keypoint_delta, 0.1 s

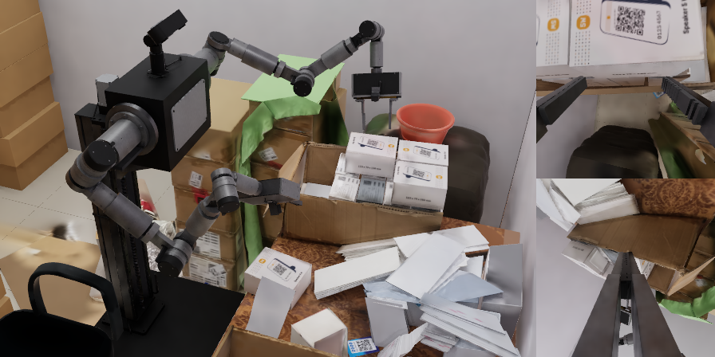R 82 1059 1430, 64 61 47, -77 44 46, 0. L 361 1056 1855, 2 87 -49, -96 16 24, 79. Camera 1331, 0 56 83, 100 0 0

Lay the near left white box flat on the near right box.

R509502509501500501502500501 L500510499495501501503499499
